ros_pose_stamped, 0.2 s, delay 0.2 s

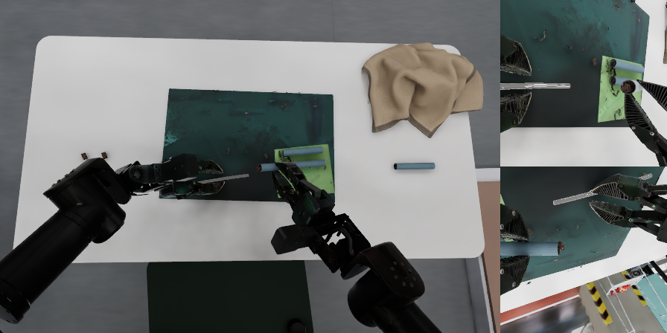R 428 -153 85, 77 37 -52, 63 -29 72, 17. L 429 -12 15, 5 -71 -71, -100 -6 0, 21. Camera 308 -34 850, 17 -7 -98, -10 -99 5
right_pose: {position: {x: 0.4278, y: -0.1534, z: 0.0853}, orientation: {x: 0.650, y: 0.580, z: 0.472, w: 0.136}}
right_gripper: {position: 0.0173}
left_pose: {position: {x: 0.4293, y: -0.0121, z: 0.0151}, orientation: {x: 0.672, y: -0.634, z: 0.280, w: 0.261}}
left_gripper: {position: 0.0212}

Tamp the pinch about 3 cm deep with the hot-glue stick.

right_pose: {position: {x: 0.4279, y: -0.1532, z: 0.0856}, orientation: {x: 0.651, y: 0.580, z: 0.471, w: 0.135}}
right_gripper: {position: 0.0106}
left_pose: {position: {x: 0.4277, y: -0.0139, z: 0.0152}, orientation: {x: 0.670, y: -0.635, z: 0.280, w: 0.262}}
left_gripper: {position: 0.0191}
